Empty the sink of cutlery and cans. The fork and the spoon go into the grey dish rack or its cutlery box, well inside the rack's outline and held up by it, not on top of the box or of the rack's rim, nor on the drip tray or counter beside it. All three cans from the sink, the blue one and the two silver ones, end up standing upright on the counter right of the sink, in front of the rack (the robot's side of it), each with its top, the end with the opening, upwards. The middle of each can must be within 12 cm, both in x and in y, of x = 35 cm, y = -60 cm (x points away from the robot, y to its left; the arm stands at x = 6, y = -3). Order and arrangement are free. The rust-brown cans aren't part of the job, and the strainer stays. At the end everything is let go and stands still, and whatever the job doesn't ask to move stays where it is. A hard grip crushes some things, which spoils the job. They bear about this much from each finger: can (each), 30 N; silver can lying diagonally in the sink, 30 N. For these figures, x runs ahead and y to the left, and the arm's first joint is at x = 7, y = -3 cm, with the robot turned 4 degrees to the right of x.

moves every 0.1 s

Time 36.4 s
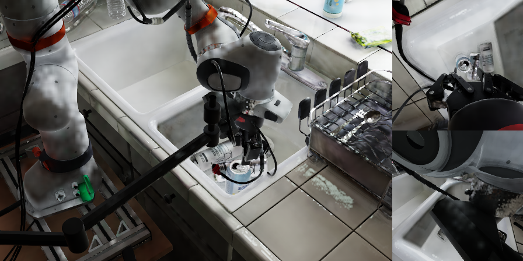C544 R529717447493600500475498597063e438581449

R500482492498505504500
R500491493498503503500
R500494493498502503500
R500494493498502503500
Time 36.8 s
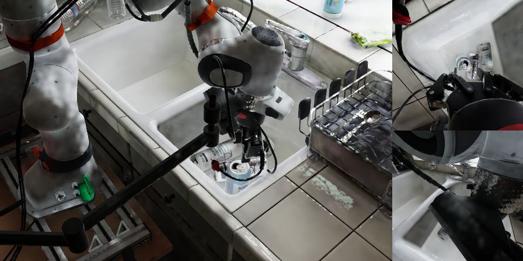C544 R529715447492600500477498597063e437581449

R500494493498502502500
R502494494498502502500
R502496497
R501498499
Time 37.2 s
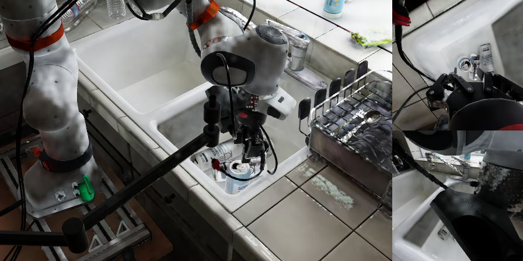C544 R529713445490599498479500598063e437581449

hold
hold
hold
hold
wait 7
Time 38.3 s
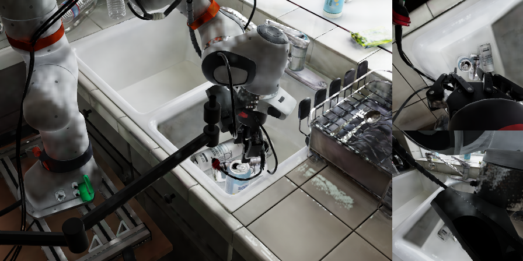C544 R529714445489599498479500598063e437581449

R501507502501501498522
R501514504501501496522
R501531507501502494519
R498546510502503493510
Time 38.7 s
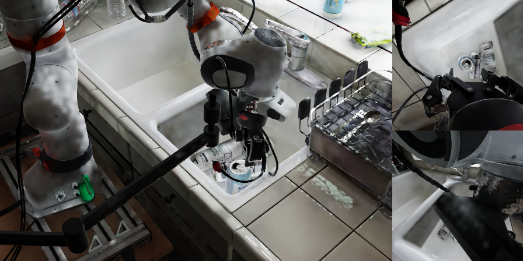C544 R530718446493600498479501598085e440581449

R495557509502502495500
R493561507502502497500
R495554504
R497546503
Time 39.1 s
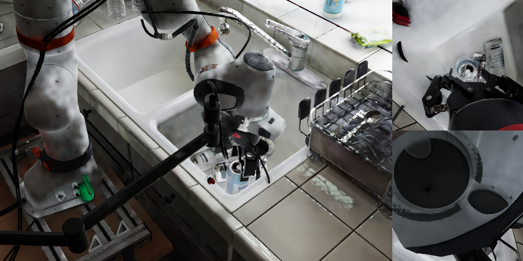C544 R529734447495600498481501598086e449585451

R498533503
R499523504
R500512505503499498500
R501505505503499498500
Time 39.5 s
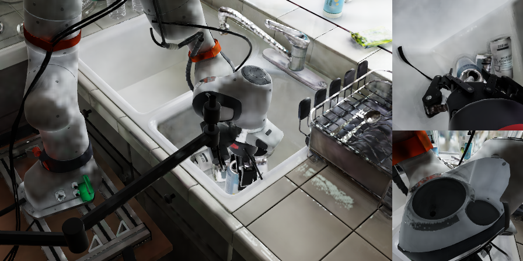C544 R528741447495600497482502598086e456588452

R501501505503499498500
R501500504
R501500504502499498478
R501500504502499498478
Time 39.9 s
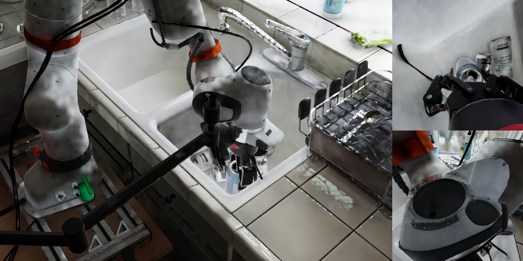C544 R528741447495600498481501598082e456588453

R500500503502500499481
R499500501501500499491
R498501499
R497501499
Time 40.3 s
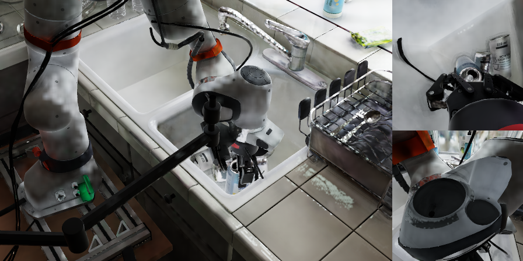C544 R529741448496600499481500598064e456588452

R497501499
R497501499
R497501499
R497501499
R497501499
R497501499
R497501499
R497501499
R497501499
R497501499
R497501499
R497501499
R497501499
R497501499
R497492499
R497483499
R498462498500502502500
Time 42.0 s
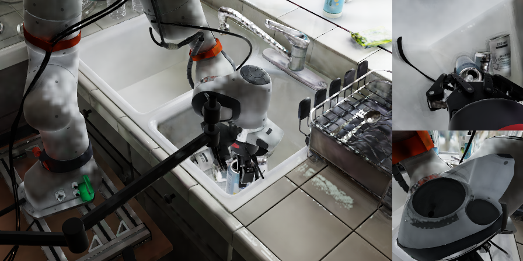C544 R529740448497600500481500598064e454587452

R498443496500503503500
R500431493499505505500
R502427489498507506500
R502437488497508506500
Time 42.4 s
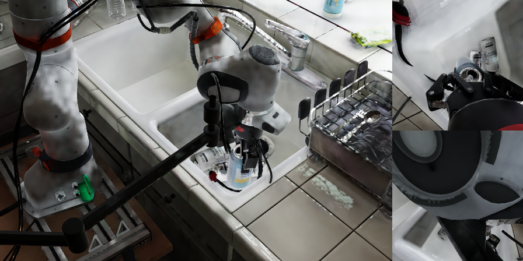C544 R530724448493600502484497599064e444583450

R501449487496508506500
R499469489496506505500
R498483490496504504500
R498492491496503504500
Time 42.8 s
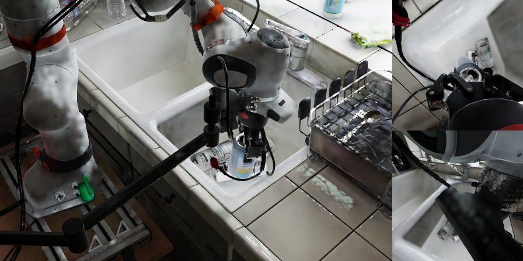C544 R531715448491600502488497599064e439581449

R498494491496503503500
R499494491496502503500
R499494491496502503500
R500495493497502502500
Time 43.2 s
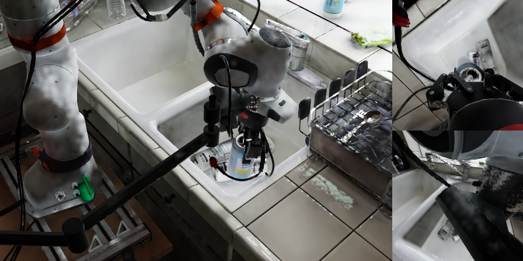C544 R530715446489599500489499599064e439581449

R501496496
R500498500
hold
R500500502
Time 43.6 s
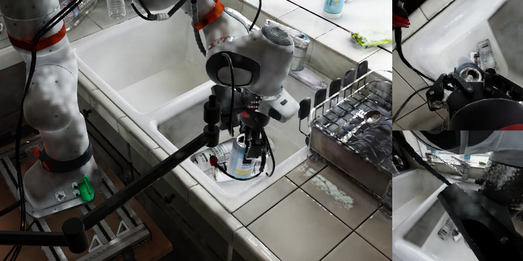C544 R530714445488599499491500600064e439581449

hold
hold
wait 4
R501488498500502502500
R503475496500504503500
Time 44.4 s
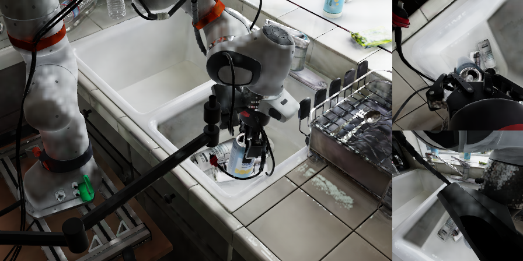C544 R530713445487599499491500600064e439581449

R508452491499508506500
R511433486498511508500
R518424473498515507500
R524423461498518506500
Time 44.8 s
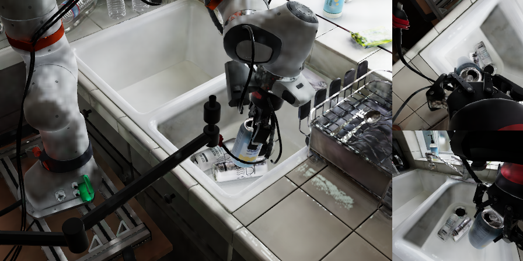C544 R534694440480598499503501600064e437581448

R529439442498521503500
R534457429498522501500
R538481419498521499500
R541498416499520497500
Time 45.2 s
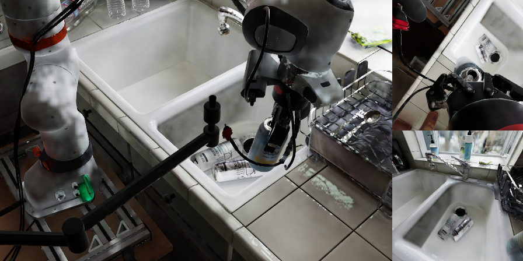C544 R541678418481598501524504597064e441582445

R544509416499520496500
R546512418500519494500
R549513418500519492500
R551512418500518491500
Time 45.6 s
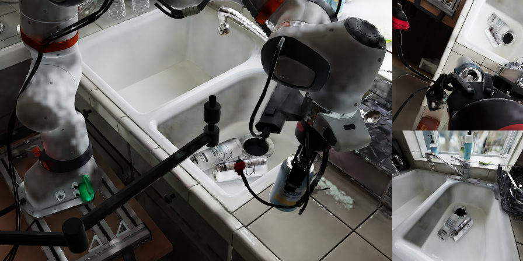C544 R551679392486599501544505590064e453587441

R549512422500517491500
R548512426500515491500
R542519441500512492500
R536527453501509493500
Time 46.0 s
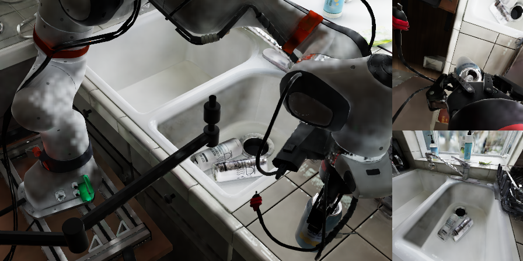C544 R560682371493600501558503581064e464594435

R528530471501505495500
R521530484501503496500
R517524492501501496500
R514518497502500496500
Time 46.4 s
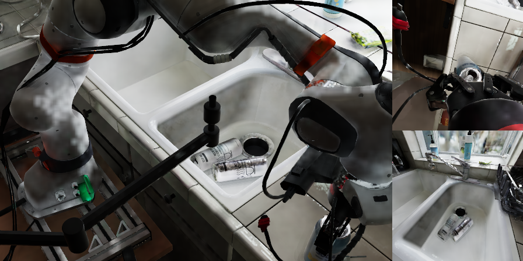C544 R563689366494600501561503579064e470599432

R511511498502500496500
R510507499502500496500
R510506499502500496500
R510506499502500496500
R509506499502500496500
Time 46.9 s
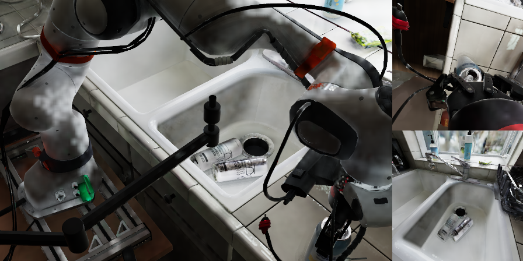C544 R564690365494600500561503579064e470600432

R509506499502500496500
R507506499502500497500
R504505499
R503503499
